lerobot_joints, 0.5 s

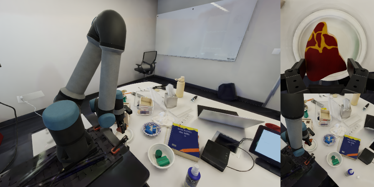R joints -197 -53 158 -194 -90 -8, 286 55 81, 0 1 -100, -16 -99 -1, 61. Camera -24 -466 663, 63 63 -45, 70 -71 -2
{"j1.pos": -196.9, "j2.pos": -53.4, "j3.pos": 157.5, "j4.pos": -194.0, "j5.pos": -89.8, "j6.pos": -8.0, "grip.pos": 72}

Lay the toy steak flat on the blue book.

{"j1.pos": -196.8, "j2.pos": -61.2, "j3.pos": 158.2, "j4.pos": -187.0, "j5.pos": -89.8, "j6.pos": -7.9, "grip.pos": 25}
